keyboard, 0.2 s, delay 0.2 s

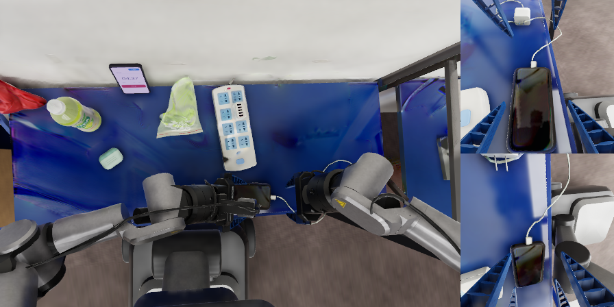R 254 783 -102, -18 96 -20, -2 -21 -98, 69. L 130 815 -105, 73 68 -4, -4 -2 -100, 90. Camera 870, 12 99 3, 99 -12 0

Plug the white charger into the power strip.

L> d2 r23 s2 k2 q5 l7
